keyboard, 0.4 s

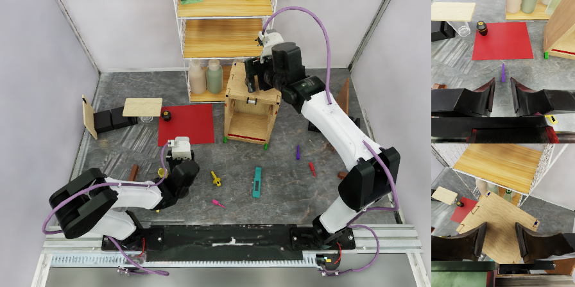R 114 666 626, -35 45 82, 92 0 39, 70. L -135 897 459, -3 35 94, 100 1 3, 35. Camera 955, -2 87 50, 100 3 0

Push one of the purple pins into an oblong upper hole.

L> a2 f15 w7
